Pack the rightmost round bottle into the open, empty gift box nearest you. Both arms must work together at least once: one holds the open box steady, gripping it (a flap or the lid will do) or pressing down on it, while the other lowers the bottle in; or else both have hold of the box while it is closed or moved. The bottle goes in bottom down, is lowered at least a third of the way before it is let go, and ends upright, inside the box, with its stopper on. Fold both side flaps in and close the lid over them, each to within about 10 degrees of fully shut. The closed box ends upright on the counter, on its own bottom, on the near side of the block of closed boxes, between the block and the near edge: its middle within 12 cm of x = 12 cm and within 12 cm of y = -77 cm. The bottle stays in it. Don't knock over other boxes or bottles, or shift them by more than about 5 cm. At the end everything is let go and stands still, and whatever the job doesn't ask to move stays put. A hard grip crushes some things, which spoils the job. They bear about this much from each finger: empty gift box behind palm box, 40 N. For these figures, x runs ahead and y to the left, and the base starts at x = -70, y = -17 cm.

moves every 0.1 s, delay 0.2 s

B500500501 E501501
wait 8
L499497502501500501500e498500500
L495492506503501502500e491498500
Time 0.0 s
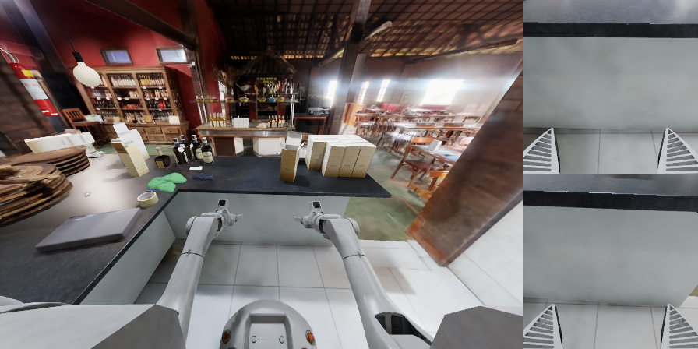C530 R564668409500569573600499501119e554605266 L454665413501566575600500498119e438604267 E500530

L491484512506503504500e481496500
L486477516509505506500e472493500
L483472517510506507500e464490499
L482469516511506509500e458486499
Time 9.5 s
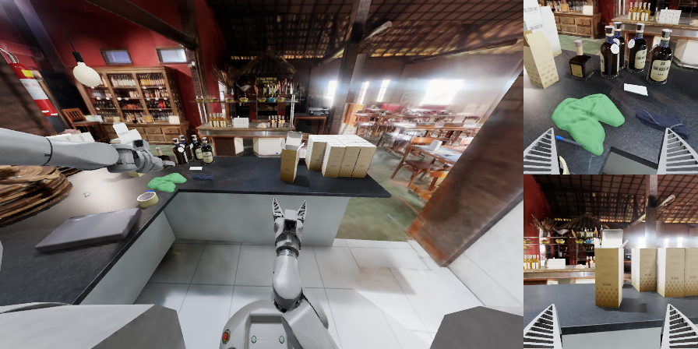C530 R530609381518501598598500482119e548600219 L364590431469550581593500536119e390499290 E500530

B522502496
B522503496
B522503496
B522503496
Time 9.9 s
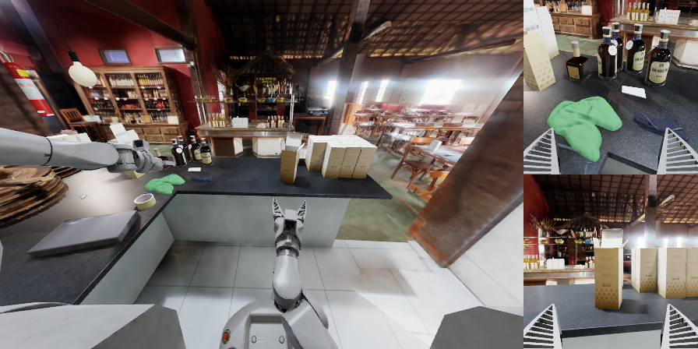C530 R530610380518501598598500482119e548601217 L364591430469550581594500535119e389500289 E500530

B522503496
B522503496
B522503496
B522503496
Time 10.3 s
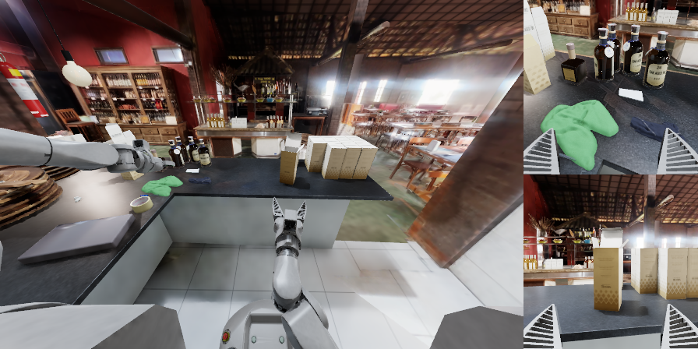C530 R531609377519501598598500481119e548600214 L365590428470550581594500535119e390499287 E500530

B521503496
B521503496
B521503496
B522503496
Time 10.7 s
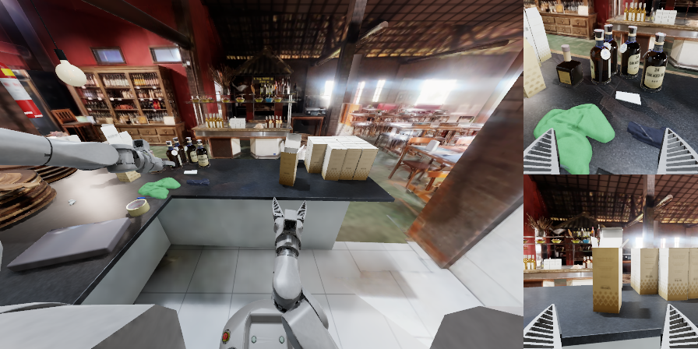C530 R533606379518501598598500482119e551597217 L366587430469550581594500535119e392496288 E500530

B522503496
B522503496
B522503496
B522503497
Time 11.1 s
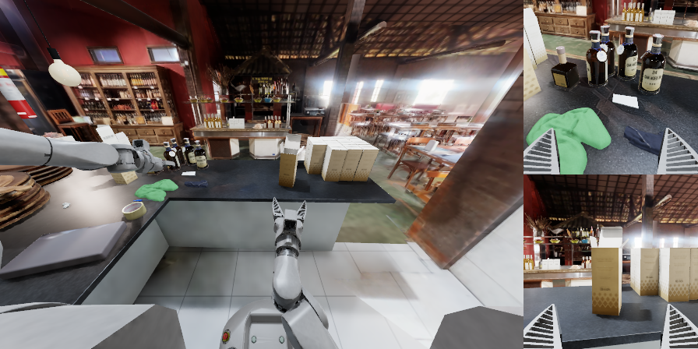C530 R531607379520501598598500480119e546598216 L365588431470550581594500534119e389497290 E500530

B522503496
B522503496
B522503496
B522503496
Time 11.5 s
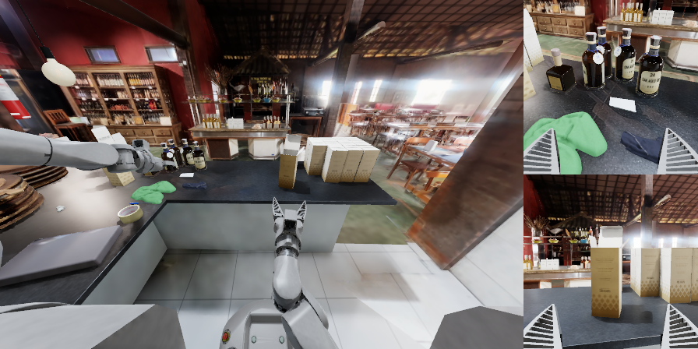C530 R531602377519501598598500481119e548593215 L365583429470550581594500534119e390492288 E500530

B522503496
B522503496
B521503496
B521503496
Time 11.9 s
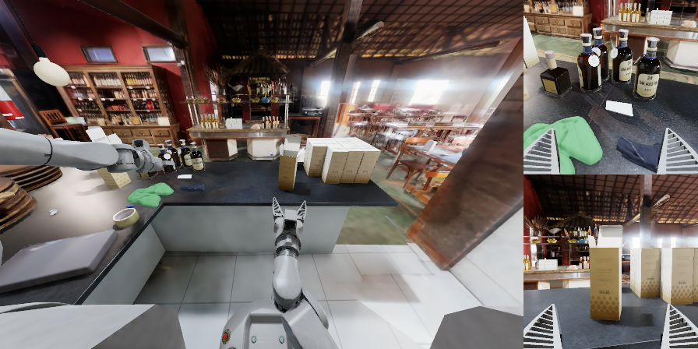C530 R529607378519501598598500481119e546598216 L363588430470550581594500535119e387497288 E500530

B521503496
B522503497
B522503497
B522503496
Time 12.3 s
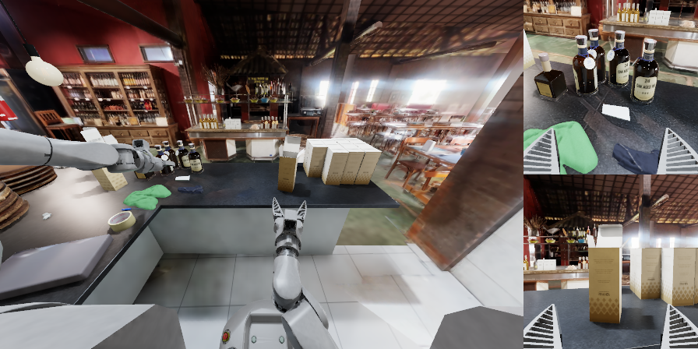C529 R530606380519501598598500481119e547597218 L363587431470550581594500535119e389496290 E500530

B522503496
B522503496
B522503496
B522503496
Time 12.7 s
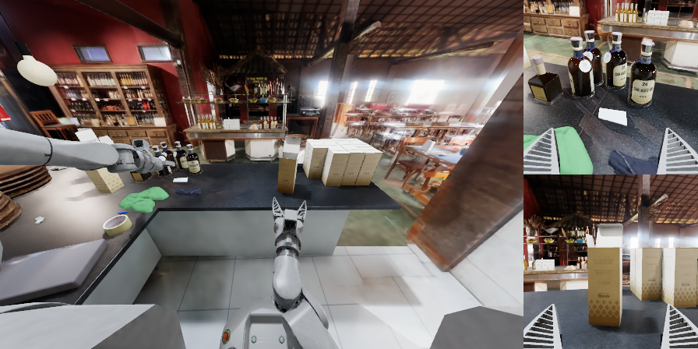C530 R530608377519501598598500481119e546599215 L363589429470550581594500535119e388498287 E500530

B522503496
B522503496
B522503496
B521503496
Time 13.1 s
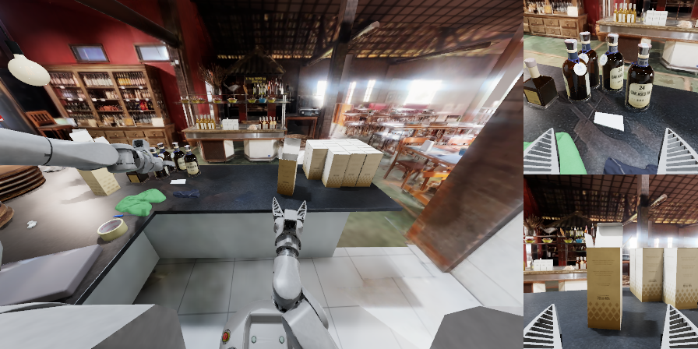C530 R529608381518501598598500482119e548599219 L363589431469550581593500536119e389498290 E500530

B521503496
B521503496
B522503496
B522503497
